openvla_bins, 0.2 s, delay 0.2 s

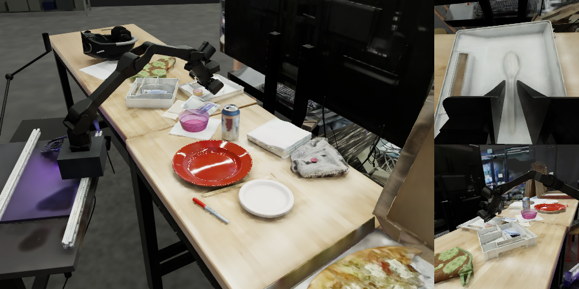R -22 -248 1675, 39 47 80, 60 53 -60, 19. Camera 718, 0 -84 -54

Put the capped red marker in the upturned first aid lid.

127 121 121 128 128 128 57
